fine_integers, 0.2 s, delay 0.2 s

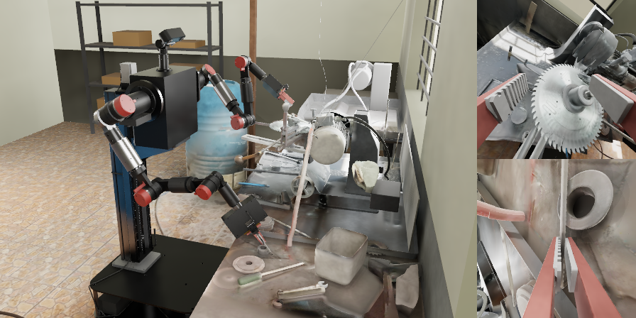R 535 -309 18, 52 18 -83, -66 -53 -53, 5. L 463 368 377, 78 -2 -63, 29 -88 38, 70. Camera 944 -1679 853, -32 88 -34, 94 34 0
53523,-30864,1777,-23674,12188,-5475,493,46255,36804,37749,25644,6428,12210,7000

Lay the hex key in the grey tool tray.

53357,-30979,4263,-23708,12182,-5466,0,46255,36804,37749,25649,6446,12218,7000
